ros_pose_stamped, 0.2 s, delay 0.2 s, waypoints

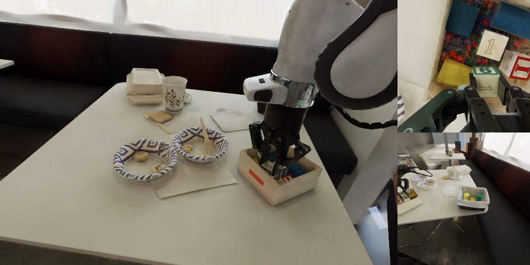R 384 -41 53, 0 -1 -100, -97 26 0, 30. Camera 312 409 397, 43 -73 -53, -84 -54 6
pose: {position: {x: 0.3841, y: -0.0412, z: 0.0527}, orientation: {x: 0.608, y: -0.794, z: 0.004, w: 0.002}}
gripper: {position: 0.0298}

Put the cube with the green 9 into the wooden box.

pose: {position: {x: 0.3827, y: -0.0411, z: 0.0554}, orientation: {x: 0.610, y: -0.793, z: 0.006, w: -0.001}}
gripper: {position: 0.0004}
